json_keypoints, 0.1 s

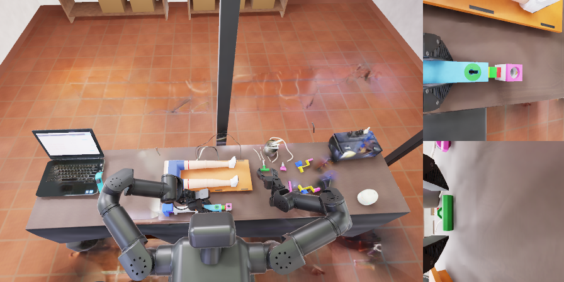R 519 -365 24, 81 -2 -58, 2 100 0, 68. L 294 -3 23, 0 -50 -86, -100 -1 1, 30. Camera -82 -1 1339, 53 -2 -84, -4 -100 0
{"right": {"points": [421.5, -363.2, 94.1, 517.9, -408.8, 23.9, 519.7, -321.2, 24.0]}, "left": {"points": [294.4, 57.8, 126.5, 269.2, -2.8, 22.9, 319.2, -2.3, 22.5]}}

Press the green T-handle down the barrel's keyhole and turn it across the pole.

{"right": {"points": [426.5, -363.5, 89.4, 522.8, -409.7, 18.9, 524.7, -321.2, 19.1]}, "left": {"points": [294.4, 57.8, 126.5, 274.9, -2.7, 22.9, 313.6, -2.2, 22.6]}}
